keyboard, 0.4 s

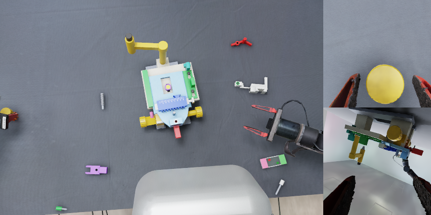R 293 890 207, -90 20 38, -31 30 -90, 63. L -552 974 240, 10 87 49, 98 0 -21, 61. Camera 1035, 0 97 26, 100 0 0

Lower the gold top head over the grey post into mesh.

L> f4 w2
